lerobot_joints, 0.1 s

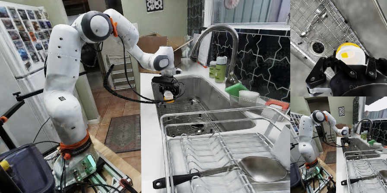R joints -7 23 -2 -112 0 135 -12, 605 -97 201, -1 -2 -100, -6 100 -2, 76. Camera -129 -634 676, 62 65 -44, 67 -73 -13
{"j1.pos": -6.8, "j2.pos": 23.0, "j3.pos": -2.1, "j4.pos": -112.1, "j5.pos": -0.2, "j6.pos": 135.4, "j7.pos": -12.3, "grip.pos": 86}

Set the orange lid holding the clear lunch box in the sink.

{"j1.pos": -6.2, "j2.pos": 30.6, "j3.pos": -1.1, "j4.pos": -104.1, "j5.pos": 0.9, "j6.pos": 135.4, "j7.pos": -10.9, "grip.pos": 45}
